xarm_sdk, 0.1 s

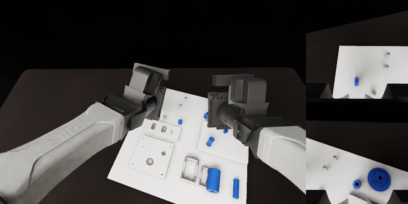R 475 -228 66, 74 3 -67, 4 -100 0, 35. L 509 -30 66, 71 -24 -66, -32 -95 1, 29. Camera 175 -36 559, 59 0 -80, 0 -100 -1
right.set_servo_cartesian([475.1, -228.4, 66.2, -179.8, -47.6, 2.3])
right.set_gripper_position(405)
left.set_servo_cartesian([509.0, -29.7, 65.8, 179.5, -48.6, -18.2])
left.set_gripper_position(338)

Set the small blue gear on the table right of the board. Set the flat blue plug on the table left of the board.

right.set_servo_cartesian([482.3, -227.6, 62.7, -179.9, -47.6, 2.3])
right.set_gripper_position(403)
left.set_servo_cartesian([516.5, -31.1, 62.8, 179.6, -48.8, -18.6])
left.set_gripper_position(346)
